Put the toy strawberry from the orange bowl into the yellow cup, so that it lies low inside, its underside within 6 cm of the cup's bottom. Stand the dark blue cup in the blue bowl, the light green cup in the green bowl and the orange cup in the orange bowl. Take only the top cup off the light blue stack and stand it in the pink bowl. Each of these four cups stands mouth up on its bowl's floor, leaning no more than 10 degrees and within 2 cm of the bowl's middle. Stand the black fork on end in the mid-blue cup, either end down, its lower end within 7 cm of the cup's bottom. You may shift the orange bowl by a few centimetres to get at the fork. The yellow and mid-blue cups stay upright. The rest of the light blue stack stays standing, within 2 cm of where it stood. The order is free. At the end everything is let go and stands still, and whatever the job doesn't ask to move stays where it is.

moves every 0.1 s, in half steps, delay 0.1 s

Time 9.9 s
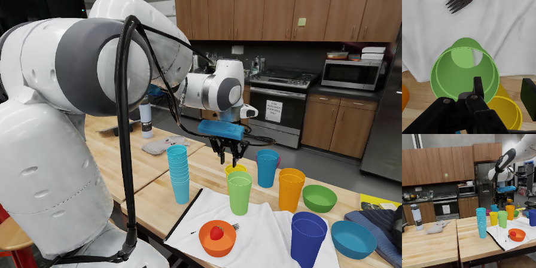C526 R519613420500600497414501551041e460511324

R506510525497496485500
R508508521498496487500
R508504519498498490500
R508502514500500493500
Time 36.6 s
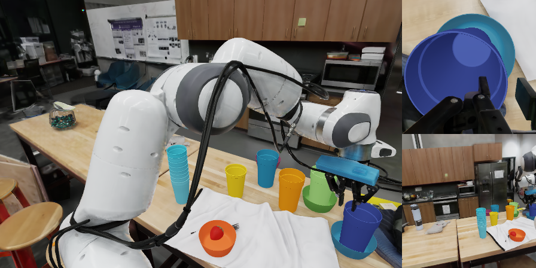C526 R604632383505599490437511577032e496528346

R500504503
hold
hold
hold
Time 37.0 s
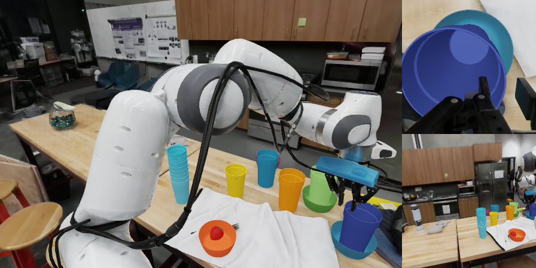C526 R604632384505599491438510578032e496528346

hold
R497464500
R497428500
R483406500502496499500
R462396498503492500500
R433428496503484500500
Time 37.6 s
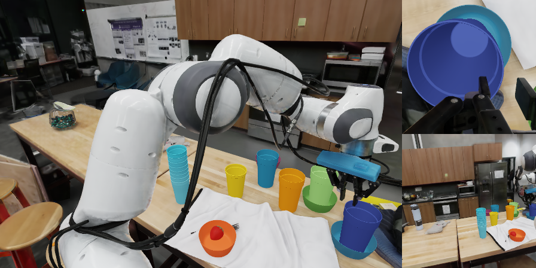C526 R605626385507600494438509578032e494527344

R409466493504478502500
R392498488502474503500
R388516486504472499500
R388520486505470497500
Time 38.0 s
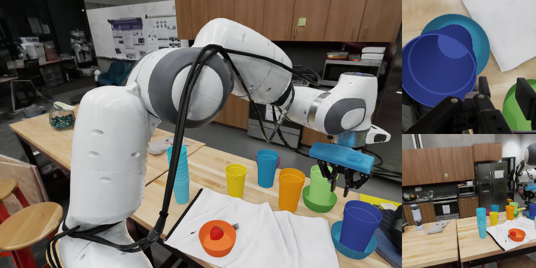C526 R596621386506600498432505573032e487521339

R388518486507470495500
R388514486507470495534
R388510486507470495534
R390510487507470495531
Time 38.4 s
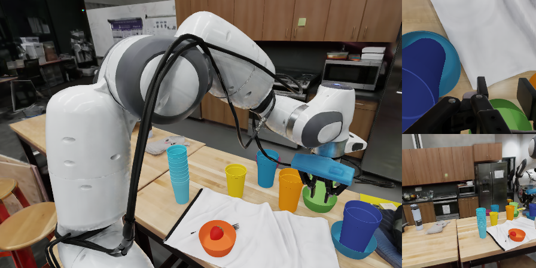C526 R582625386506600504424503564039e479516333

R392510488508470494522
R393512490508470494512
R393512490509472496500
R392512493509472496500
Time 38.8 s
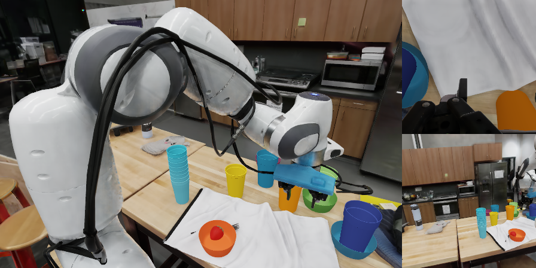C526 R568629386507599508416501554066e471513326

R393510494512472496500
R393510497512472496500
R394510499513472498500
R395510500515472497500
